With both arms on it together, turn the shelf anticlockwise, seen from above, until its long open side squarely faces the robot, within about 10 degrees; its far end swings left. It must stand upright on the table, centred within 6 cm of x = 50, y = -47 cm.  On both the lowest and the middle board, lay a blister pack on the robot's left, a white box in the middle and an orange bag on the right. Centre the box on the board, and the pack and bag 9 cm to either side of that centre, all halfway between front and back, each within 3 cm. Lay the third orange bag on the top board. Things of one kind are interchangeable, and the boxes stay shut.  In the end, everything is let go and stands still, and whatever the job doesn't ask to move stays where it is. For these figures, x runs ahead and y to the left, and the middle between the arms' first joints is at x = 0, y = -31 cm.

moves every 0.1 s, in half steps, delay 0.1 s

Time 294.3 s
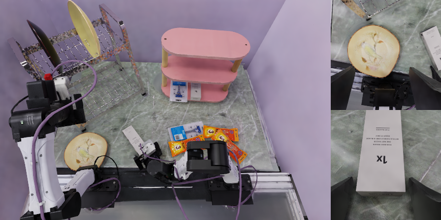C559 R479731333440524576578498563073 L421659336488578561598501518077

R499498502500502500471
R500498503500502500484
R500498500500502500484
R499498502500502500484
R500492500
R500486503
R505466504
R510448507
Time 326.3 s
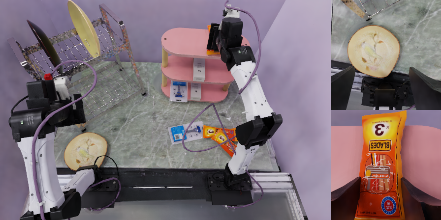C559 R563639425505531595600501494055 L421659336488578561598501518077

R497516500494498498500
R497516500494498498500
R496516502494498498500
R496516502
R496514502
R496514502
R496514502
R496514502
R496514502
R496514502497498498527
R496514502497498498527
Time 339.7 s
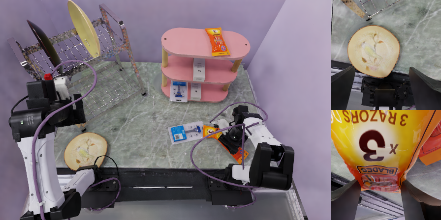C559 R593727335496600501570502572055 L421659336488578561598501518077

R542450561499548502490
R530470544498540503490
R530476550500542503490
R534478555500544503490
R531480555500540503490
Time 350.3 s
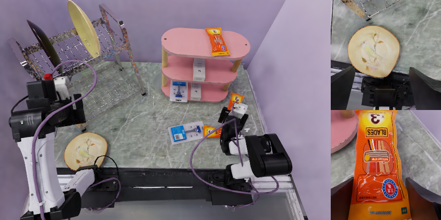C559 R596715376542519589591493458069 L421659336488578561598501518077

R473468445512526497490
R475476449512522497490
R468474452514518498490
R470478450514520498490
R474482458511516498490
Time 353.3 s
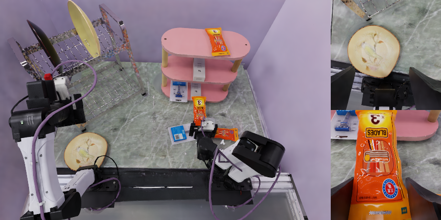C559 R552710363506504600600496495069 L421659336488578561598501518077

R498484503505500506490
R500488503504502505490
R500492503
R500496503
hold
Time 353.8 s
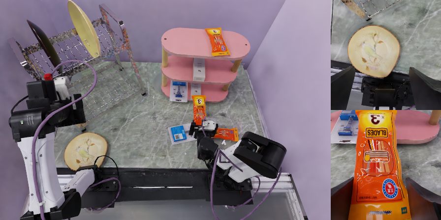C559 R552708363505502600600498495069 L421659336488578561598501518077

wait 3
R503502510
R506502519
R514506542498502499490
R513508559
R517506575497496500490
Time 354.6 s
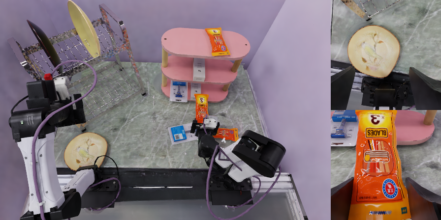C559 R555709367510503599600498490069 L421659336488578561598501518077

R515502581499492502490
R503498564500488503490
R501504566500486500490
R505504568500486500490
R502500561502486501490
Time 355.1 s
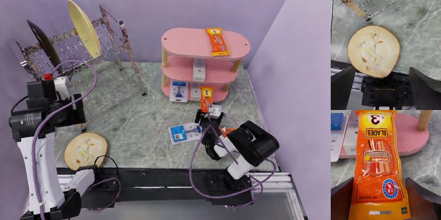C559 R562711380513505599599498487069 L421659336488578561598501518077

R510492567504488501490
R509492569504486501490
R505492561504486501490
R513492567504488501490
R512494568503488500490
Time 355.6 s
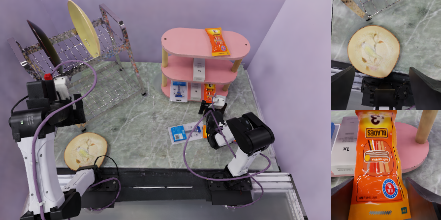C559 R569711393513505599599499487069 L421659336488578561598501518077

R508498560503488500490
R514508565501488498490
R515520563500488497490
R508518553500488497490
R504522548498490499490
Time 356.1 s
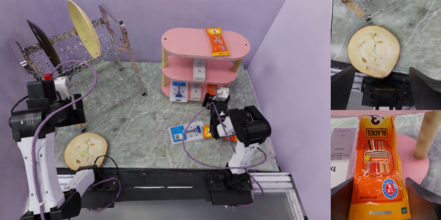C559 R574712406511504599599500489069 L421659336488578561598501518077

R499524539498490499490
R497522535498490499490
R494530525494492498490
R497526518493494500490
R492520514494494501490
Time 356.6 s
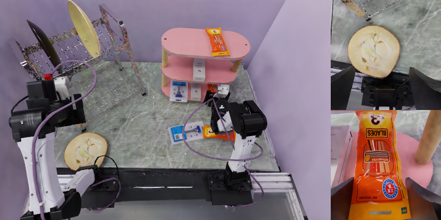C559 R576717412508507599600500492069 L421659336488578561598501518077

R493524510494494501490
R494526505497496500490
R494526505
R492522507499496502490
R491506508
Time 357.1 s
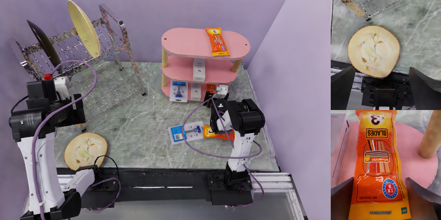C559 R576723413507512599600499493069 L421659336488578561598501518077

R493498510506496502490
R493500510508496503490
R494500508506496502490
R494496508506496502490
R492494507506496502490
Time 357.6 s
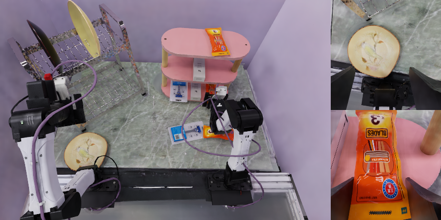C559 R576725413507513599600499493069 L421659336488578561598501518077

R494494505506498502490
R494494505506498502490
R494494505506498502490
R494494505
R494494505
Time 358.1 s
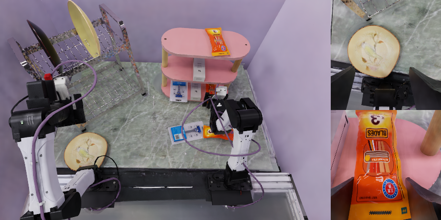C559 R576725413507512599600499493069 L421659336488578561598501518077

R495494504
R496496502
hold
hold
hold
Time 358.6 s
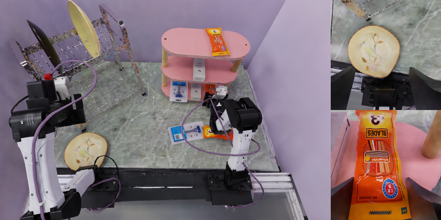C559 R576724414506510599600499494069 L421659336488578561598501518077

hold
R501502498498500499519
R501500498500500500519
R501502498498500499516
hold
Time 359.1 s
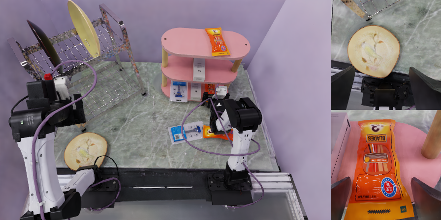C559 R576724414506509599600499494086 L421659336488578561598501518077

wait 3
R500496497
R500488497
R500470497
R501450496
R501436488
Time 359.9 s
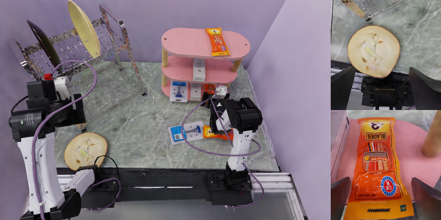C559 R576723414506511599600499494086 L421659336488578561598501518077

R500440480
R498468449
R497498420491500498500
R494516396485494497500
R493512395486490495500
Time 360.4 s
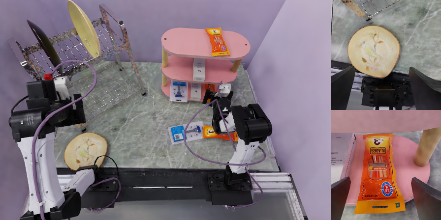C559 R576713408506508599600500494086 L421659336488578561598501518077

R493502425491492496500
R493500442486484489500
R491510451479474482500
R495520446468464476500
R499526444463460473500
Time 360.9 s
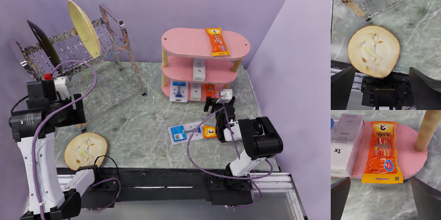C559 R574709397498512599600496503086 L421659336488578561598501518077

R499536444459456472500
R492544444455452470500
R488540446454448471500
R489528447459448472500
R488524442459446475500
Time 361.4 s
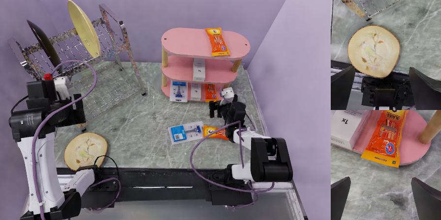C559 R576709390479531593595484527086 L421659336488578561598501518077

R487526436459446475500
R488526432458446476500
R489524427458446476500
R493522422459446478500
R493522418461444479500
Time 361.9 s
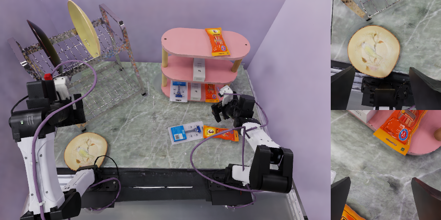C559 R577709383462552577581478554086 L421659336488578561598501518077

R493522415461444482495
R492524412460444483495
R492528410459444485500
R493530408459442485500
R494532406458442486500
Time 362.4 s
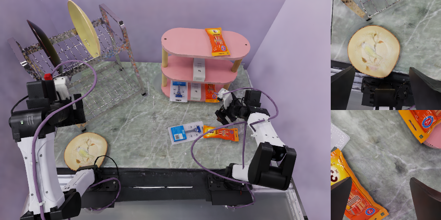C559 R579709375453570554559480578082 L421659336488578561598501518077

R496530408459442488500
R498532412461446489500
R499530417464452491500
R502528427469458492500
R501518441475470497500
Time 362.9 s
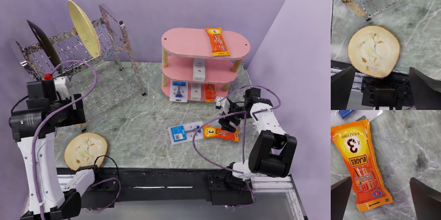C559 R580713365448581526531490594082 L421659336488578561598501518077

R502516450480476497500
R500514456481480499500
R500516456480480497500
R502518457480480497500
R500512460481484499500
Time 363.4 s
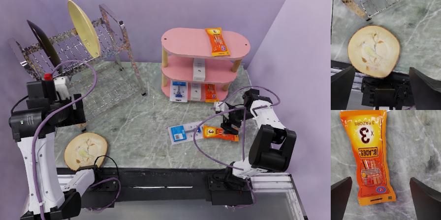C559 R581716361449585514518494598082 L421659336488578561598501518077

R498510462481486499500
R497510463483486500500
R498508466482490501500
R496506465483492503500
R494502468485494504500
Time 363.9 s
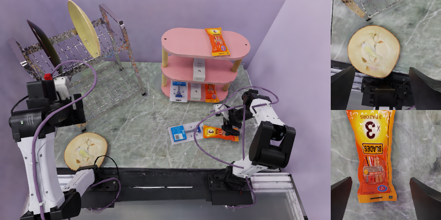C559 R582718360450586508512497599082 L421659336488578561598501518077

R494500468486496502500
R493500470485498504500
R493500470485498504500
R493500472488498503500
R495502476490498503500
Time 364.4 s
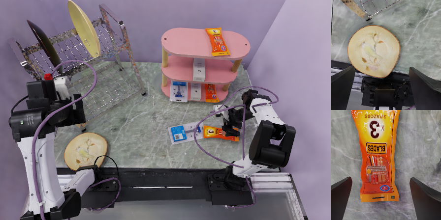C559 R582718358450586506510500599082 L421659336488578561598501518077

R495502484493500502500
R497502490
R499502494
hold
hold
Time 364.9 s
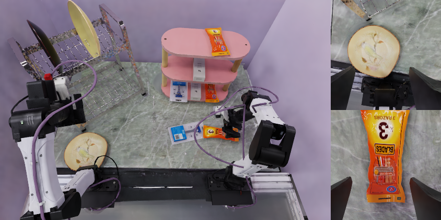C559 R581718356449586502509503600082 L421659336488578561598501518077

hold
R502506501
R503510502500498500500
R504522505
R506536509
R506546509
R504550505
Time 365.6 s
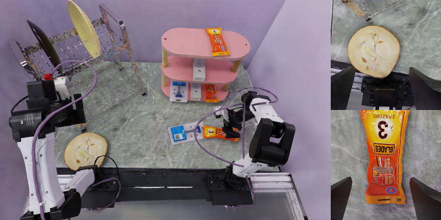C559 R582721356449586501509504599082 L421659336488578561598501518077

R502546504
R502540507
R503534510
R504524508
R502522507
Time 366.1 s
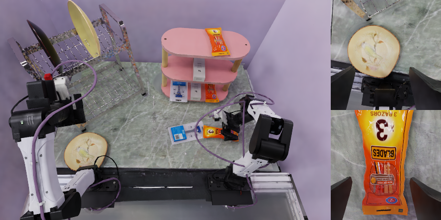C559 R582727356448586501509505599082 L421659336488578561598501518077

R502522504
R500526500
R500528500
R500522500
R500516503
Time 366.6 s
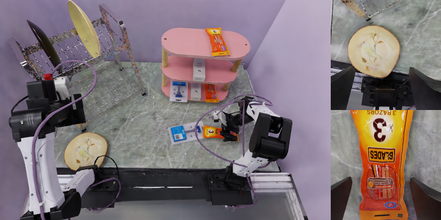C559 R582730357449586501509504600082 L421659336488578561598501518077

R500512503
R500510500
R500510500
R500508497
R500506497
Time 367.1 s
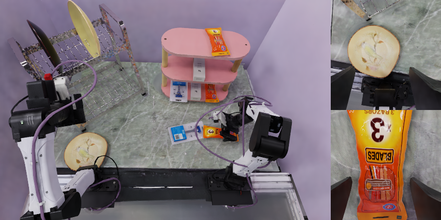C559 R582731357449586502509503600082 L421659336488578561598501518077

R500504500
hold
hold
hold
hold
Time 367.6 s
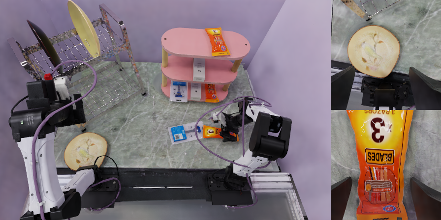C559 R582732357449586502509503600082 L421659336488578561598501518077

hold
R500500500500498500460
R500500500500498500460
R500500500500498500470
R498500499499500502487
R500500497499500502487
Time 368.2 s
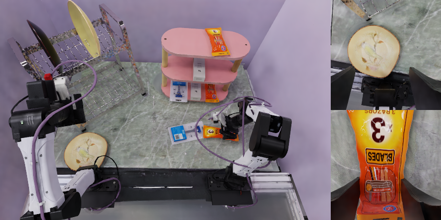C559 R582732357449586502508503600054 L421659336488578561598501518077

R498500499499500502487
R498492499
R500486500
R501468498499504502490
R503450500499506502490
R511436506500518500490
R518426513503528500490
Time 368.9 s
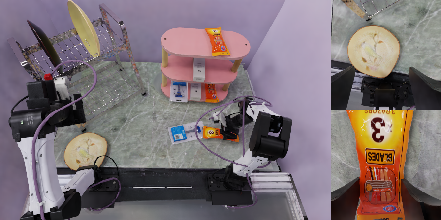C559 R582731356448586500508505600054 L421659336488578561598501518077

R522432521504542501490
R522444524502552501490
R518460533502560501490
R514468542504564501490
R514472555508566499490
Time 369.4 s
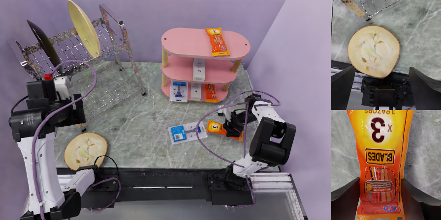C559 R586724358450586510531507595054 L421659336488578561598501518077

R515476561508566499490
R515482558508568499490
R515486558507568498490
R513490557508568496490
R510492557508566496490
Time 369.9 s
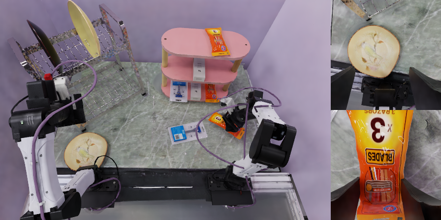C559 R589723365459587526563507577054 L421659336488578561598501518077

R508502553510558497490
R509508552511552496490
R506516542512538497490
R504518535510526497490
R503518530510516497490
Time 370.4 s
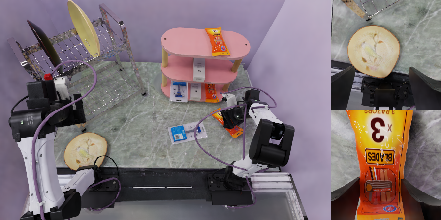C559 R591726369470588536582505556054 L421659336488578561598501518077

R504510528510510497490
R501508526511506498490
R499506524511504498490
R499510522511504498490
R499508522510504500490
